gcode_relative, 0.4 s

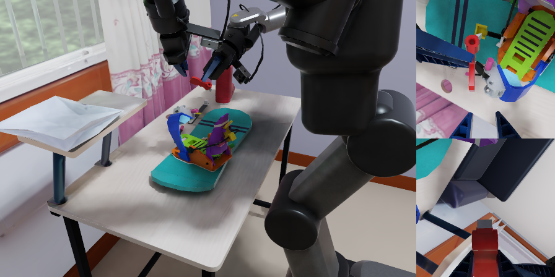R 332 -39 253, 6 94 -34, -58 31 75, 19. L 358 23 301, 0 -48 -88, -25 85 -46, 20. Camera -64 816 601, 35 -79 -50, -91 -41 0

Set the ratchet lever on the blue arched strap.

T1 G91 G1 X4.4 Y11.1 Z-6.6 A1.9 B-1.3 C3.8 S0.0
T2 G91 G1 X-0.5 Y-0.7 Z0.0 A0.0 B0.0 C0.0 S18.8
